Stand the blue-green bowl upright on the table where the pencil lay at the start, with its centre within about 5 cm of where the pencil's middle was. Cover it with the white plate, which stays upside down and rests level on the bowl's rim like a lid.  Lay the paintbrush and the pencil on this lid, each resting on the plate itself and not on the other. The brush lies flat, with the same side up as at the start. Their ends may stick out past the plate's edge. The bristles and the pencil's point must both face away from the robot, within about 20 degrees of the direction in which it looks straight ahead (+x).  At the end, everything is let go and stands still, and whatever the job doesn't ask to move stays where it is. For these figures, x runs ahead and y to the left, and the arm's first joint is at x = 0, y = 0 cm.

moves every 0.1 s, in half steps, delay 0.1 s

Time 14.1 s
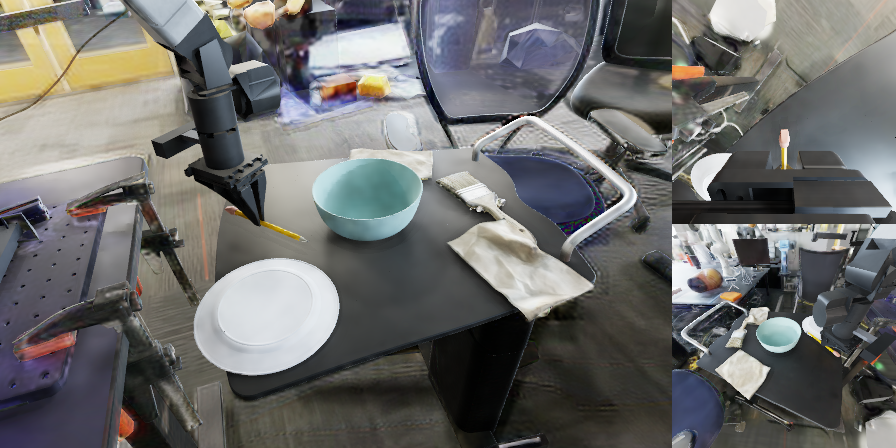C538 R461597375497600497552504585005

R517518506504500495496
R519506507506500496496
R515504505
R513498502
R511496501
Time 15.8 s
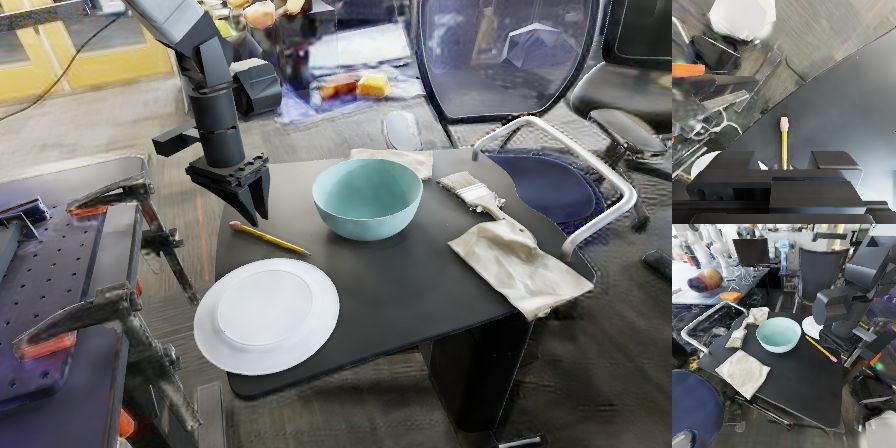C538 R463591376499600499552501585020

R524410491503534495500
R526432483503546495500
R538434485507554490500
R546442491509558486520
R549448494510560485520
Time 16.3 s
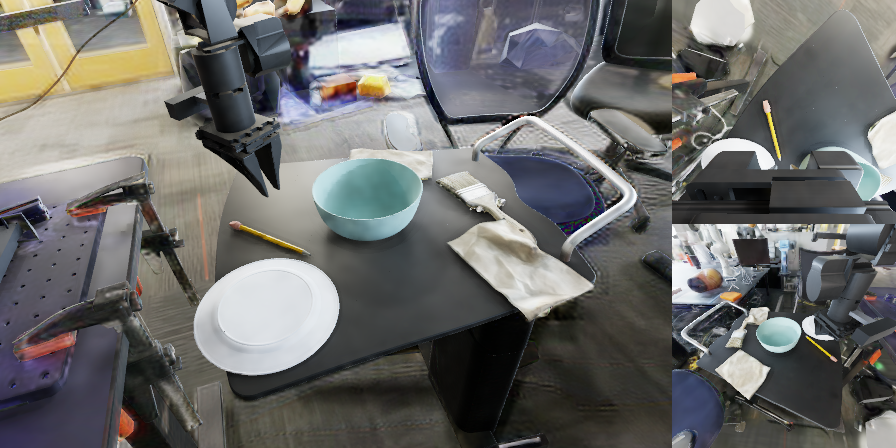C538 R469581377504600503568495574025

R536458495506544487510
R532470493505542489500
R528480491504538491500
R532482493504538491500
R531480495504530491500
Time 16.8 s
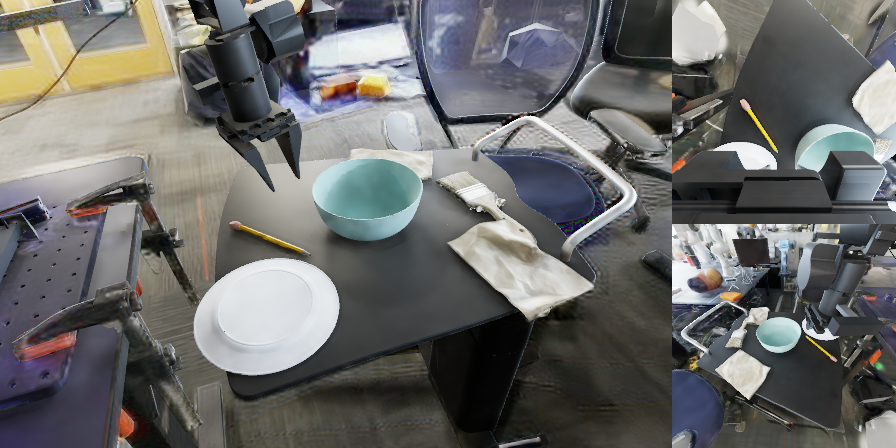C538 R474579377511599505583488554040

R530476497504528491500
R529476498504528491500
R532478498505530489500
R532480498505530489500
R527478495504524491500
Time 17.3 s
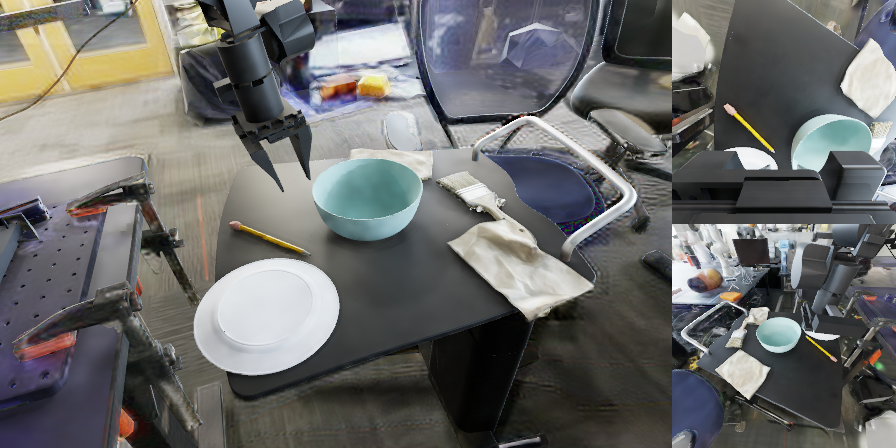C538 R478579377515599506590483540040

R522476495503516495500
R517474497503512495500
R515476496500508496500
R512476497500506496500
R511476496500506496500
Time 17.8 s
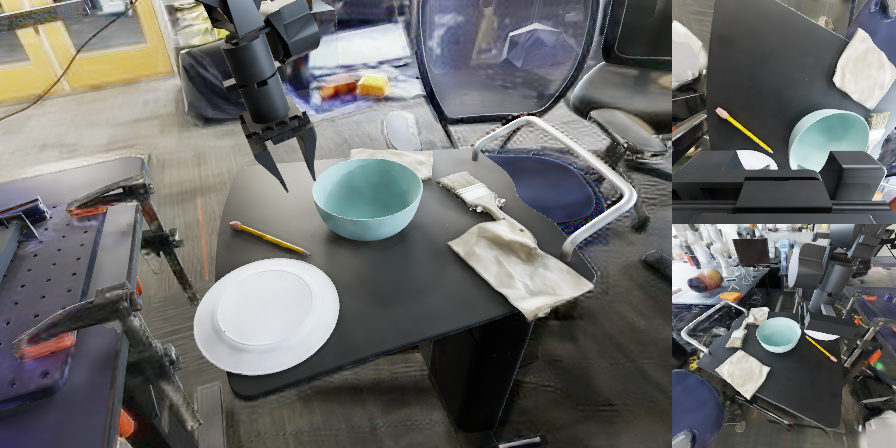C538 R479579377517598507592481534040

R509478495
R505484494
R503486495
R499488497
R500488500
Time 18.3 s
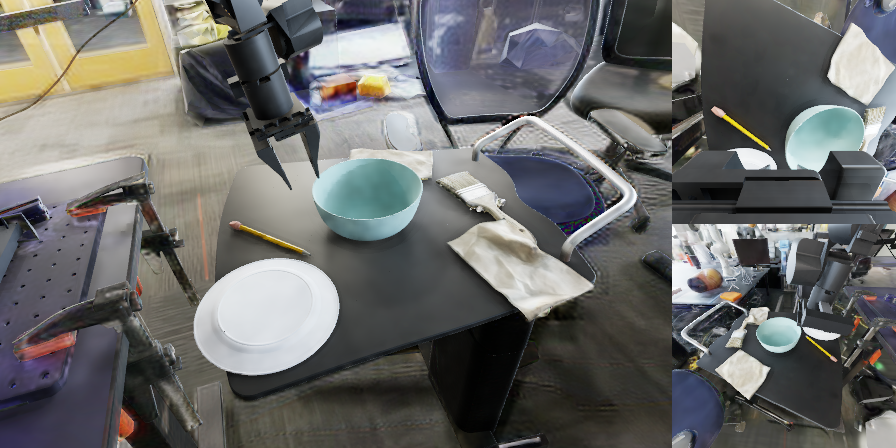C538 R481578376519598506593480531040

R499490502
R502490505
R502490505
R502490505
R503494504
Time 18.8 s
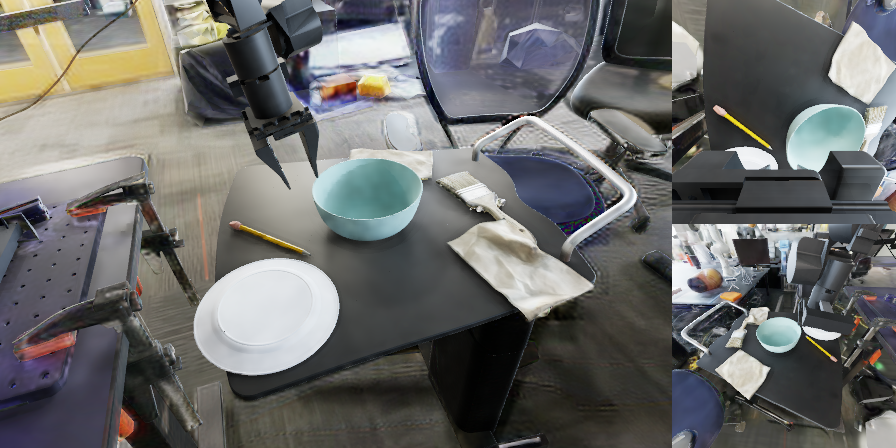C538 R480577376519598506593480531040

hold
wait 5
R505524504
R509546504
R513570506
R514596504
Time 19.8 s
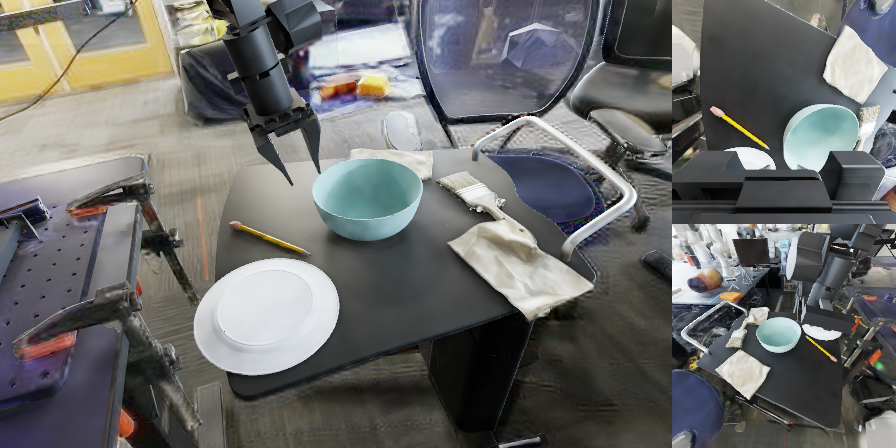C538 R482577377521598507593478531040

R509594500
R507578499
R509548500
R509530500
R506526496
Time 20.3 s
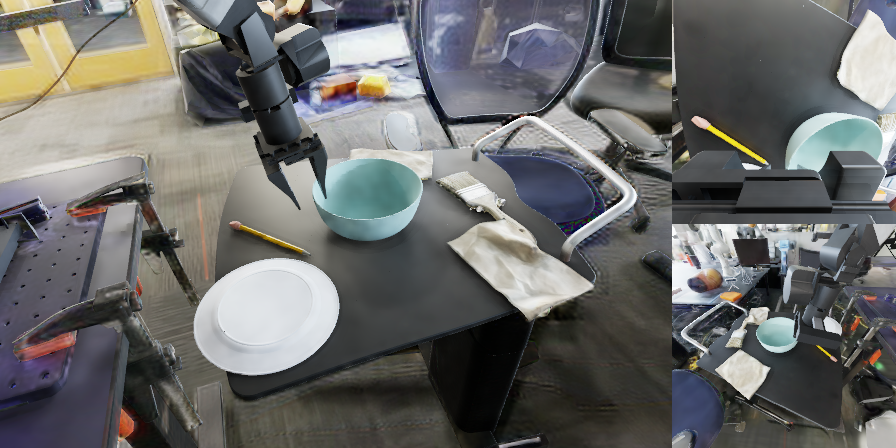C538 R483588378520598507593479531040

R503526495
R499528493498500504460
R499528493498500504460
R497524492498500504475
R498516495
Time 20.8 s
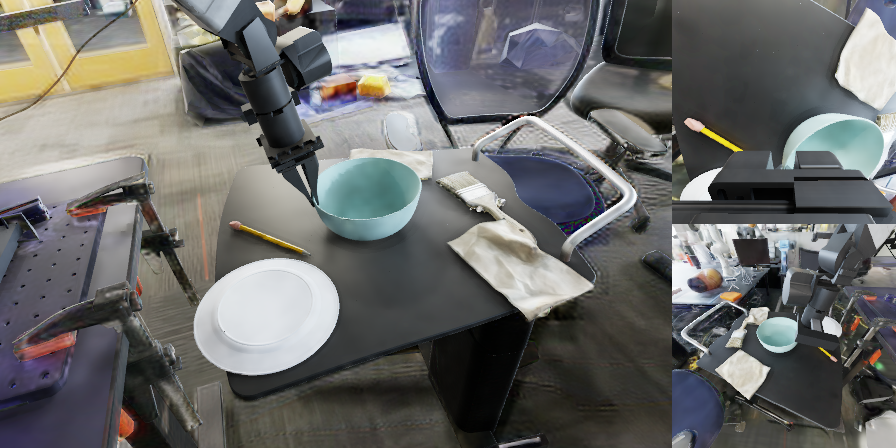C538 R484589377521598507593478531003

R496512498
R496512498
R494510499
R495488497
R494466499
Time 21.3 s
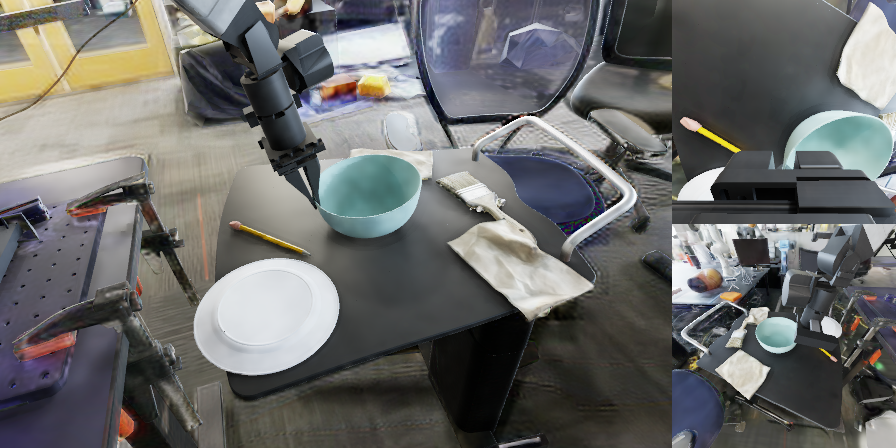C538 R484590377521598506593478531003

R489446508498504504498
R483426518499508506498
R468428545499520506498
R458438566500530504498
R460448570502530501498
